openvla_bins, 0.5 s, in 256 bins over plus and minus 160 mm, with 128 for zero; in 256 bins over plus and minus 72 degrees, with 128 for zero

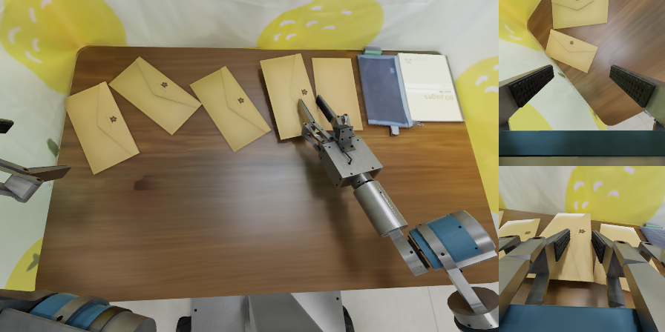R 144 -146 552, -28 -79 55, 96 -24 14, 38. L -318 -25 356, -6 -6 100, 76 65 9, 93. Camera 529, 6 -26 -96

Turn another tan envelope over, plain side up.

130 128 117 132 130 128 94 128 128 128 128 128 128 253
